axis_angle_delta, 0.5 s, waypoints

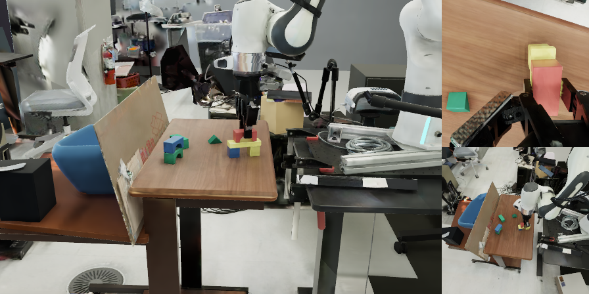R 491 96 70, 0 -1 -100, -32 95 -1, 37. Camera 463 1219 428, 8 -94 -34, -100 -9 0

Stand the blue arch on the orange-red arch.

position: 3.7 1.0 3.9; rotation: -0.01 0.00 1.00 10.5; gripper: 5.5
